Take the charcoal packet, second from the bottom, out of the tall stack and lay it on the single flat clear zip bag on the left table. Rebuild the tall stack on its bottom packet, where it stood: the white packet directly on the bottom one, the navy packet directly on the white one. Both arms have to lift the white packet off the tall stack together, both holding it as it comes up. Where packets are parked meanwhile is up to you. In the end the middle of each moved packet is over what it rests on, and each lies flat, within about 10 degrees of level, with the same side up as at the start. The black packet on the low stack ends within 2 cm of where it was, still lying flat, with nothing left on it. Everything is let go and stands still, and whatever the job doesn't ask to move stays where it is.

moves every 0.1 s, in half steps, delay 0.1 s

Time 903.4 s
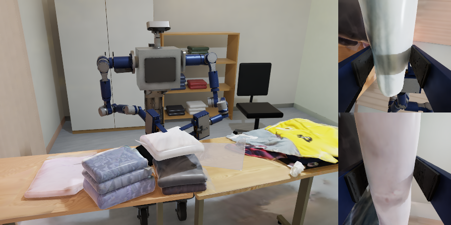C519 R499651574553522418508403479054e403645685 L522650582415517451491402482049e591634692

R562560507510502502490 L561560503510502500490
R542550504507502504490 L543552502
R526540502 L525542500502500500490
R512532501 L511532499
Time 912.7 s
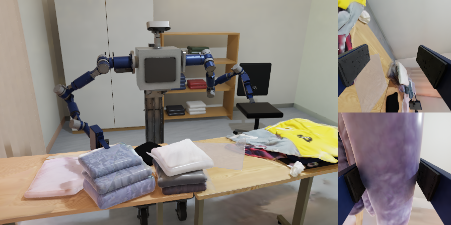C519 R420663558561515422510401488054e331616667 L636619667499531405465411471072e585629774

R510464502497500497490
R516448502493500496490
R538446503495500497474
R561446505497500497474
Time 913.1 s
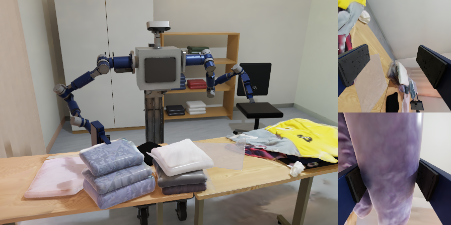C519 R423655558561512422508401491052e332617668 L636619667499531405465411471072e585629774

R589458506499500498474
R608470504
R620478505504502501490
R625484505508504502490
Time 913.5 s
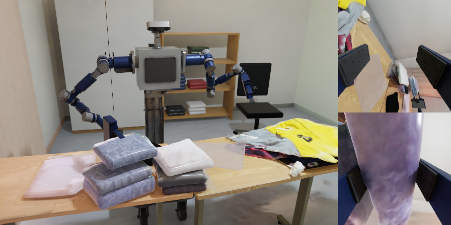C519 R446647559560513421508401490051e346628668 L636619667499531405465411471072e585629774

R627488505508504502490
R627492503510504502490
R629494505512504503490
R629494505512506503490
